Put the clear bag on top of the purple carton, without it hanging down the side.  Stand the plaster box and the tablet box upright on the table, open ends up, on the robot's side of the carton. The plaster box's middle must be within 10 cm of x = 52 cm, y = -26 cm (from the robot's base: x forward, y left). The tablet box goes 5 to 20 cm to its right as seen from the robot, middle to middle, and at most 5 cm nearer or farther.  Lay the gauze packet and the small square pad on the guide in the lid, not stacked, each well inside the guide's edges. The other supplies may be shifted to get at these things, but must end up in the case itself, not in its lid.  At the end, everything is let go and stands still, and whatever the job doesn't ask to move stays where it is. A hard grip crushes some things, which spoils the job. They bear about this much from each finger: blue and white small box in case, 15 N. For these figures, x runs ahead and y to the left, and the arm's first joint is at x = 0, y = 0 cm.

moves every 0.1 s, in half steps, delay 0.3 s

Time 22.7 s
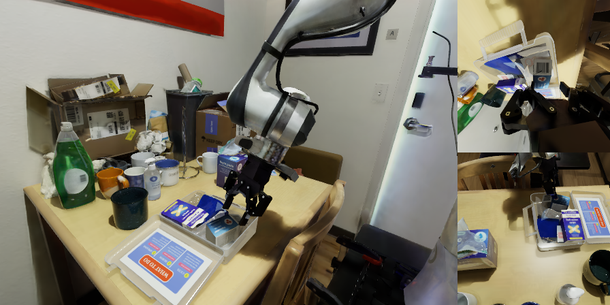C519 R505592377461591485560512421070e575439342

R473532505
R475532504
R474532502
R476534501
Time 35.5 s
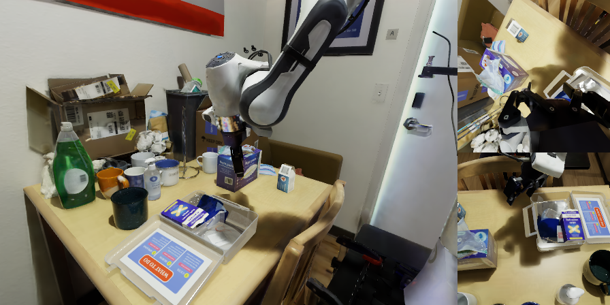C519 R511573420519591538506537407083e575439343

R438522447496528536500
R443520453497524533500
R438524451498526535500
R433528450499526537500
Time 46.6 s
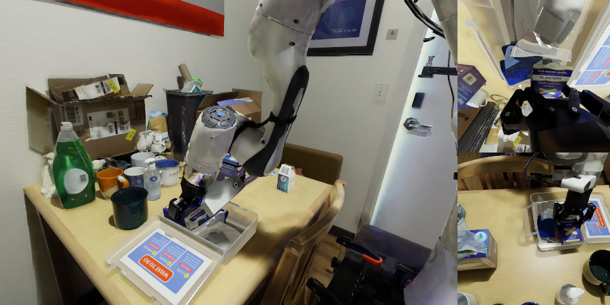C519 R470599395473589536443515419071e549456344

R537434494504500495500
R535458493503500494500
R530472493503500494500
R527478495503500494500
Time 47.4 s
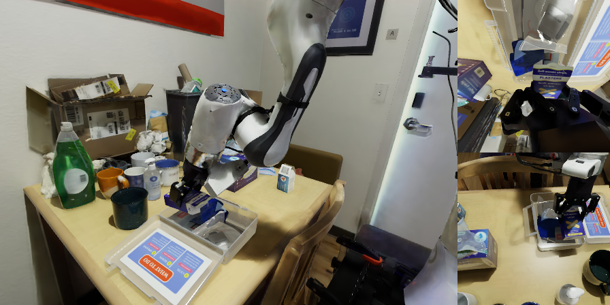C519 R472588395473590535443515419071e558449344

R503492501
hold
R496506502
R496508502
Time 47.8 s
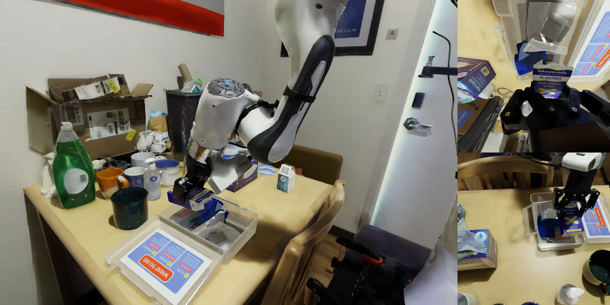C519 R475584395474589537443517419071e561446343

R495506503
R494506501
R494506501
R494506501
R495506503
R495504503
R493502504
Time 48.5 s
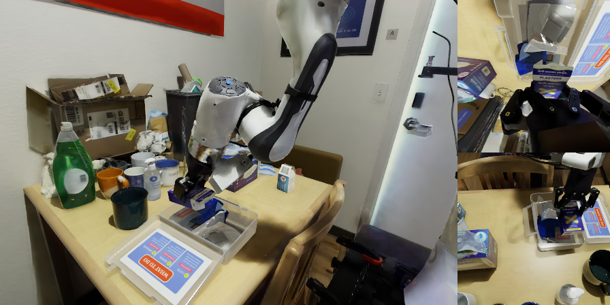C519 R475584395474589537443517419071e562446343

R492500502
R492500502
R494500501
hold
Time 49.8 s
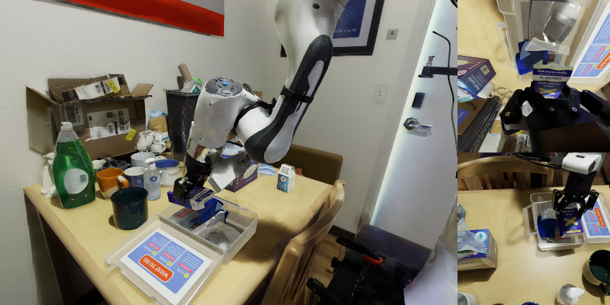C519 R476586398478591535447519417071e562446345

R598458541496470450500
R598460539496470450500
R593464539495470448500
R590468541495470448500
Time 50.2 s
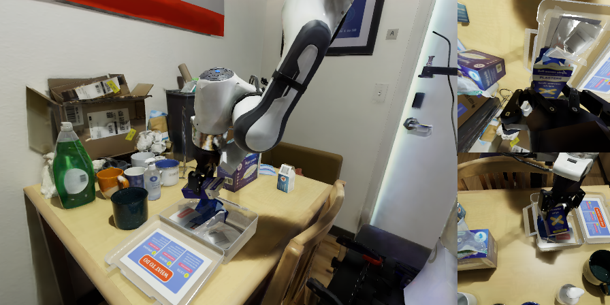C519 R487582407494594533463529412071e567444347

R586474543495472448500
R584480544494472451500
R582486545494472451500
R582492547494472451500
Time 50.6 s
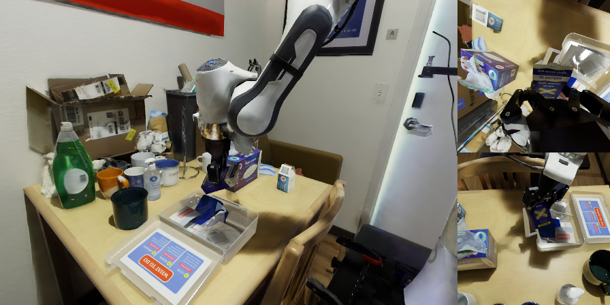C519 R498579413511594533482535408071e570443347

R582500552495470448500
R582508556495470448500
R581514559495470448500
R580518562497472447500
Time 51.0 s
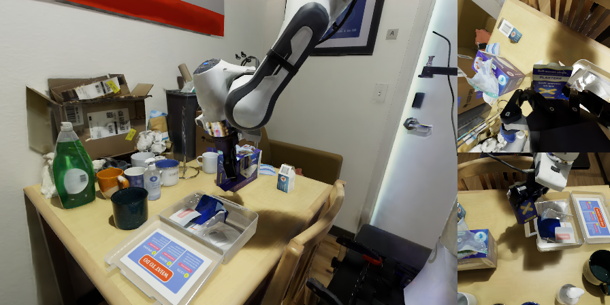C519 R509577420528590534502534406071e570443348

R578522563497472447500
R578526563497470447500
R577530561497470447500
R577532561497470447500
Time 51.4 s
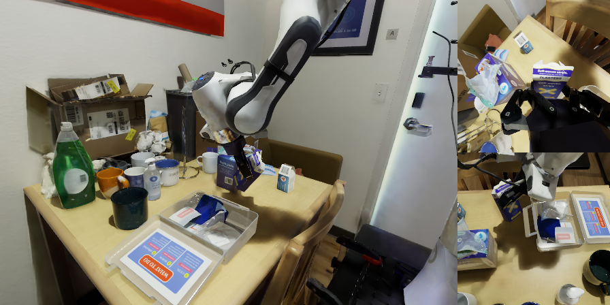C519 R521579427543582537523530407071e567446352

R576530562497472447500
R576530562497472447500
R569528558498474449500
R562526553498476454500
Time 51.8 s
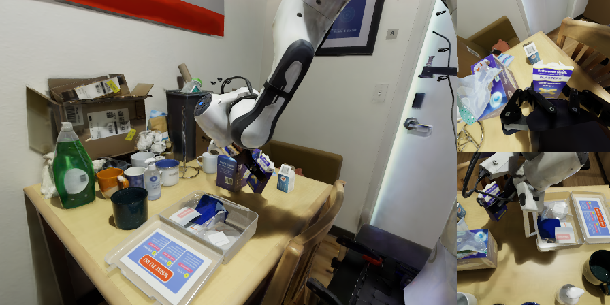C519 R533585436556571543542521412071e563452357

R547520541498480462500
R530520531498484471500
R519518524500488479500
R512516519502492483500
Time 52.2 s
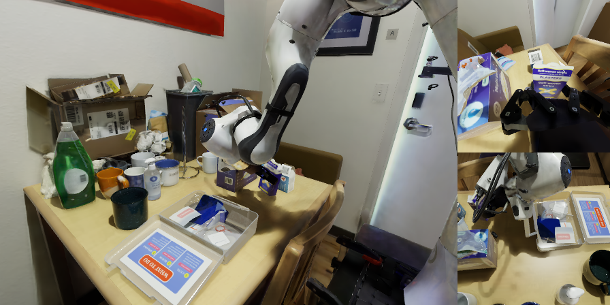C519 R545591444565557550557508418071e558458362

R510512515501494486500
R507510512502496487500
R506508511502496490500
R505506509502496492500
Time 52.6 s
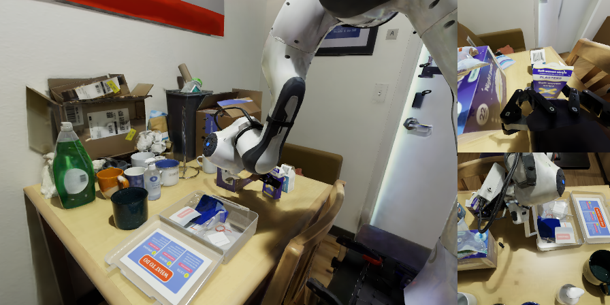C519 R547596446566554552560504420071e555462364

R504502507502496492500
R504500507503498494500
R504502507503498494500
R504502507503498494500
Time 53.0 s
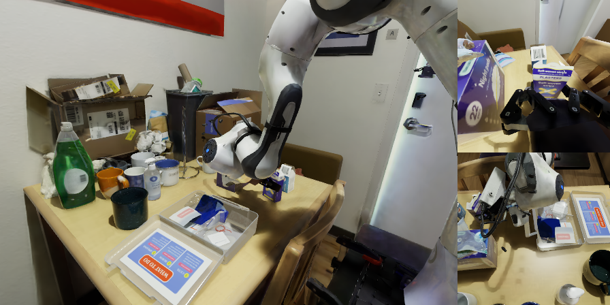C519 R547599447567553553561502421071e553465365

R506502506503498494500
R506502506504500495519
R506500506503500496519
R506500506503500496515
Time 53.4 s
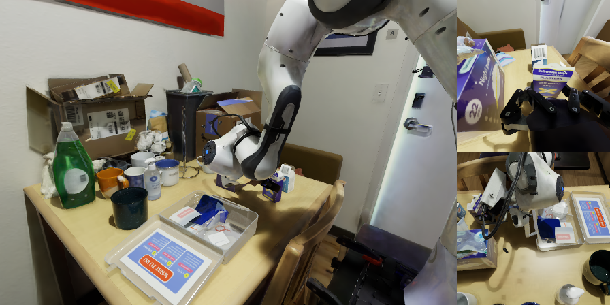C519 R547599447567552553561502421071e553466365

R505496504503500496506
R505494504
R501494502
R500494500
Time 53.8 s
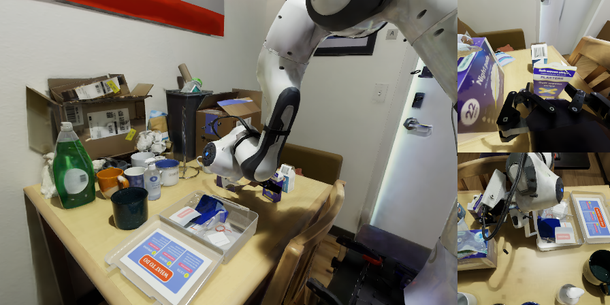C519 R547600447567552553561501421090e552467365

R500494500
hold
hold
hold
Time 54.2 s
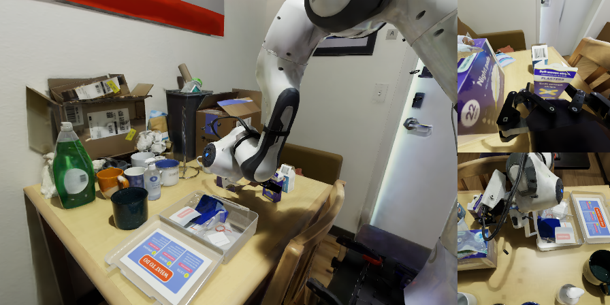C519 R547600448567551554562501421090e552467365

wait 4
R486490487
R473478474
R457466462
R450458452
R439442440
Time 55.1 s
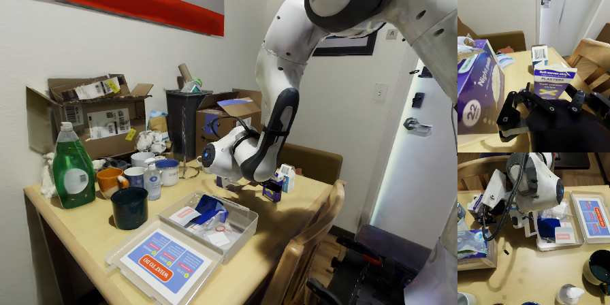C519 R547599447568550554562502421090e551467364

R434428431
R429430429488500511500
R428436432479498516500
R439446440475496518500
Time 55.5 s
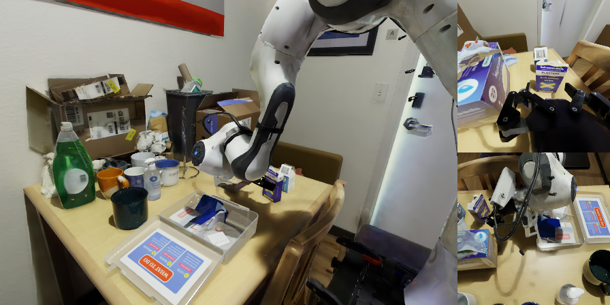C519 R539594443567549556563503422090e551465361

R444450441469496523500
R443458440465494528500
R451468442467494527500
R448468441466492529500
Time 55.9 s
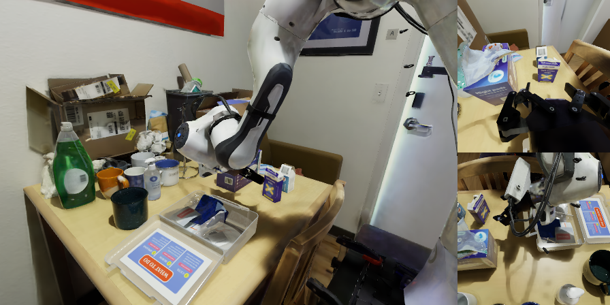C519 R527585435563555554563504423090e553459356

R443472440464490530500
R449476443466490529500
R444480441466490529500
R438484438464490530500
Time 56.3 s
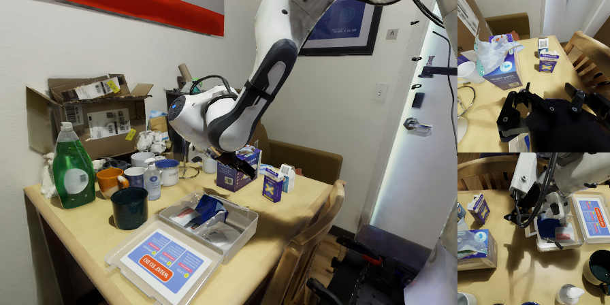C519 R517580429554569548565502424090e558453353

R444488441468490529500
R438496442468490529493
R434502440469490530493
R439506444470490529500
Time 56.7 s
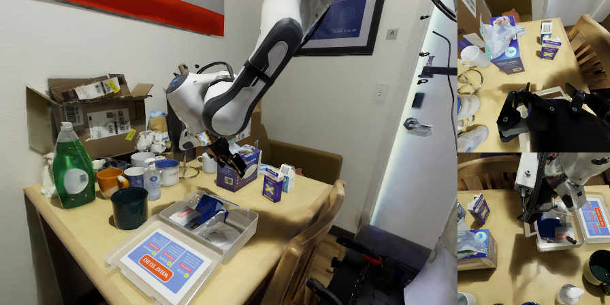C519 R505577421541583538568500427090e562449352

R434514444470490529500
R432520443470490529500
R429526443470490529500
R425536445470490529500
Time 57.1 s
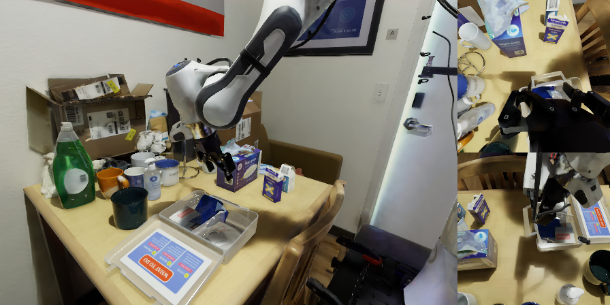C519 R495579414528592528571500429083e564448352

R427540448471490527500
R434540456475492525500
R440534464477492521500
R452524478483494518500
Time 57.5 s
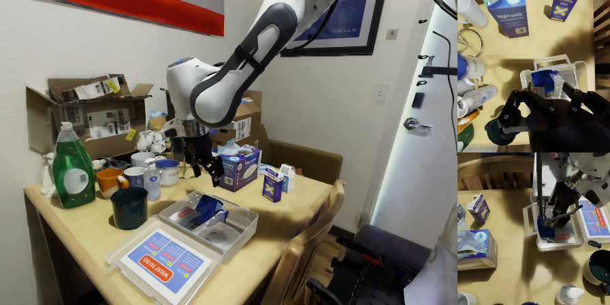C519 R486582407517597519573501432083e564449353

R458518484483494516500
R459514488487496514500
R462510488487496514500
R464510487489496513500
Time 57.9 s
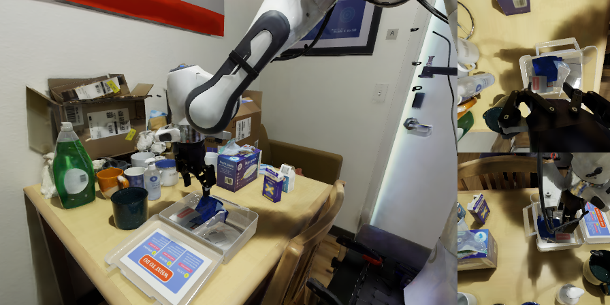C519 R479587401509599511575500434083e562452356

R467508488489496513500
R468508490490496512500
R468508492490496512500
R469508494490496512500
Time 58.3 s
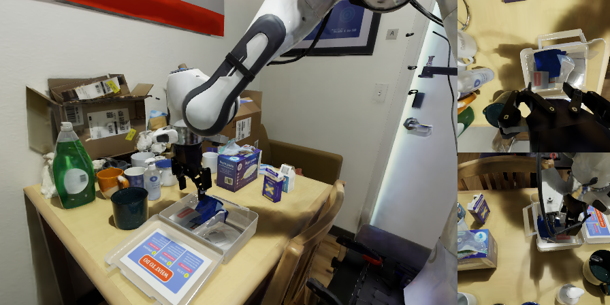C519 R476589399505600507575501434083e561453358

R475504495491496509500
R480502497493498508500
R482500500493498508500
R484498499495498507500
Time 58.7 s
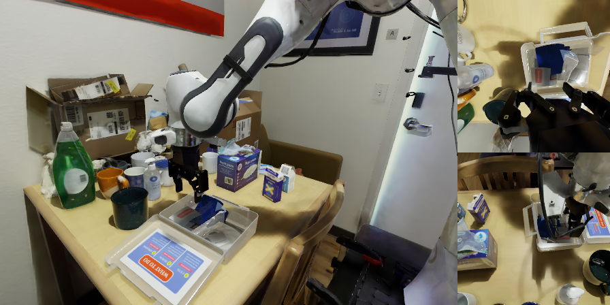C519 R473590397502600504576501435083e561454359

R485498501495498507500
R487498500495498507500
R489498501496498505500
R494500501
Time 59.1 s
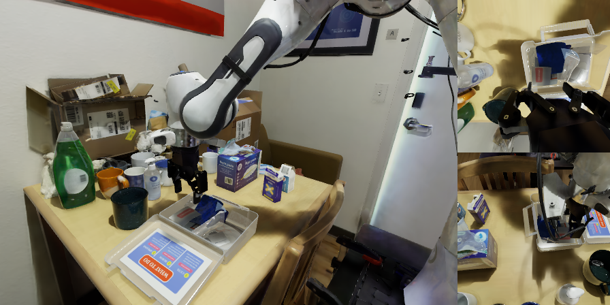C519 R472590397501600504576501435083e561455360

R496500500
hold
hold
hold
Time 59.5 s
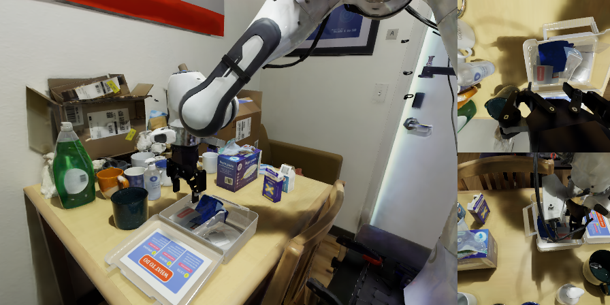C519 R471590397499600502577502436083e561455360

hold
hold
R501526502500498500500
R502552504500494500500
